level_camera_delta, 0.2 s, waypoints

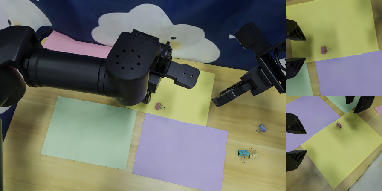R 233 644 187, -37 92 -10, 73 36 58, 38. L 20 679 218, 0 100 0, -40 0 -92, 39. Camera 793, 0 96 29, 100 0 0

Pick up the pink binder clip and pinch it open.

R499499500500500500501 L503508500500500500499
